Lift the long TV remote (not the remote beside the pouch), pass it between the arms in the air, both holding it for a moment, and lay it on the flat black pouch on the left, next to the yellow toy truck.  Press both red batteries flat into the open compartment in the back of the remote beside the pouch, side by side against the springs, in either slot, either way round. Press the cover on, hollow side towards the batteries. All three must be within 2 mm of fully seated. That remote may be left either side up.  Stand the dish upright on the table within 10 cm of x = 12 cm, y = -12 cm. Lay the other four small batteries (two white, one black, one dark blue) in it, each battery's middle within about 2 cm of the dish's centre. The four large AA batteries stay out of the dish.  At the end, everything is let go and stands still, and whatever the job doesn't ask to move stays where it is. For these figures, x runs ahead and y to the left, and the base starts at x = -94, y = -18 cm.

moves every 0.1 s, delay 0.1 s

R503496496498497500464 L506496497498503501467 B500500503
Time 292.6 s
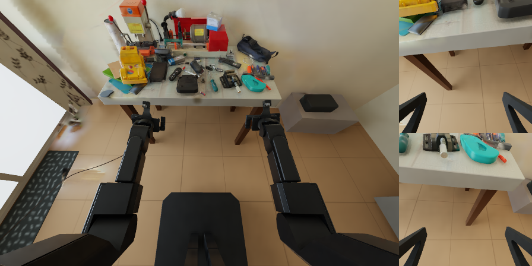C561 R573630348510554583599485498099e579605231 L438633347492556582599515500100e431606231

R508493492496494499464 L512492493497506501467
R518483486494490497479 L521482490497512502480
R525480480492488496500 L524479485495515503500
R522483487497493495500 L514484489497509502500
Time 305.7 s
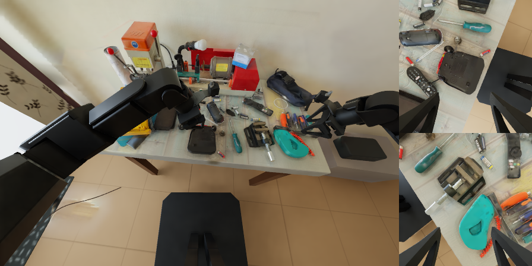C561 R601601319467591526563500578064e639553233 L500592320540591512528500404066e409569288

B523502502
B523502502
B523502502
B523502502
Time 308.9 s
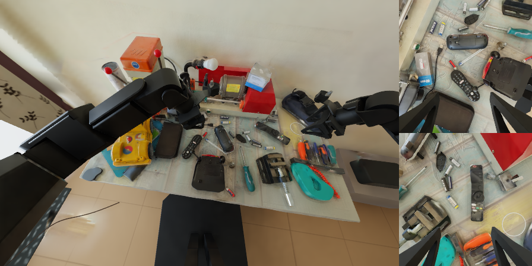C560 R597603313467591526562500579064e636555228 L496594313540591512529500404066e405571280

B513501501
B508501501
B505501501
hold
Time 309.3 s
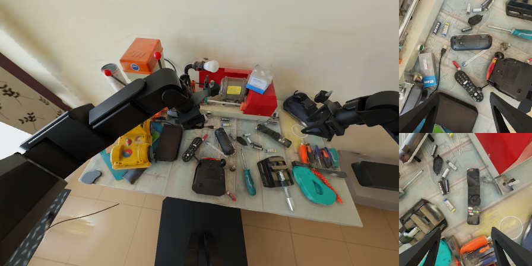C560 R598601316467591526562500578064e636553230 L497592316540591512528500404066e406569285

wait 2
R502513502
R503526504
R505537505
R502541506497501502500
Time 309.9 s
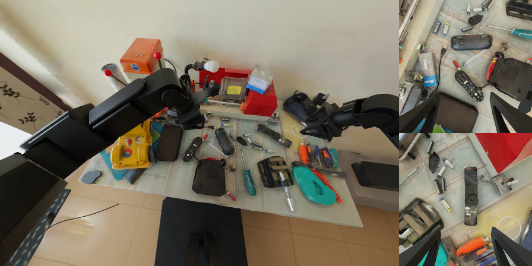C560 R600606317468591528562498579064e635555231 L497592316540591512528500404066e406569285

R504539506498502502500
R506537507499503501500
R505535504498502501500
R503530504
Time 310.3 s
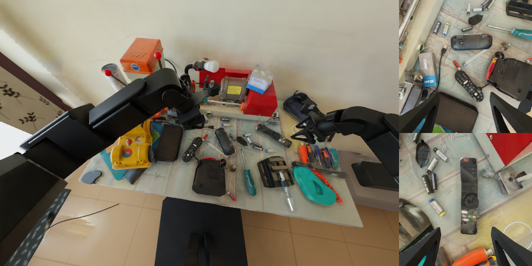C560 R601620319468591527562499579064e631563234 L497592316540591512528500404066e406569285

R502525504
R501517502
R500515501
R501514501
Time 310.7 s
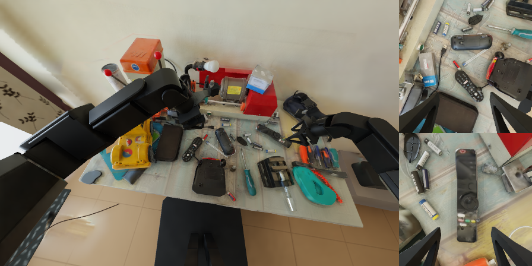C560 R602628320467591527563499578064e628567236 L497592316540591512528500404066e406569285

R500514500
R499513500
R499512501
R499511501
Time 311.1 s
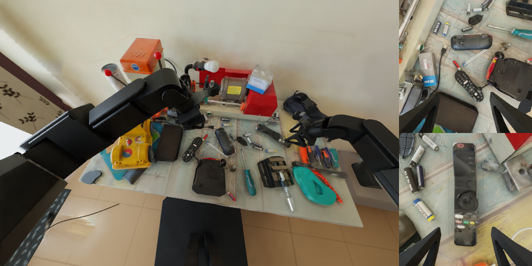C560 R603632321467591527563499578064e627568237 L497592316540591512528500404066e406569285

R499511500
R499511500
R498508499
R498505500
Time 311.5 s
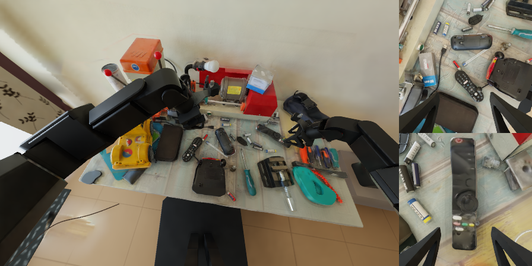C560 R603634321467591527563499578064e627569237 L497592316540591512528500404066e406569285

R498503500
R498503500
R498504499
R498503500
R499503499
hold
